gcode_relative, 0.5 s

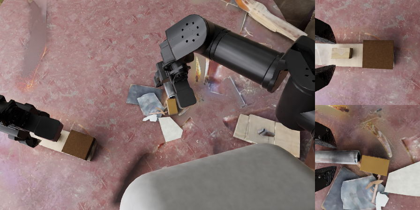R 492 11 22, 14 5 -99, -32 95 0, 39. L 303 392 98, 0 0 -100, -95 32 0, 45. Camera 139 49 854, 31 0 -95, -1 -100 0

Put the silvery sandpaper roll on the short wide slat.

T1 G91 G1 X0.0 Y0.0 Z0.0 A0.0 B0.0 C0.0 S39.9
T2 G91 G1 X-0.2 Y0.3 Z9.6 A0.0 B0.0 C0.0 S45.6
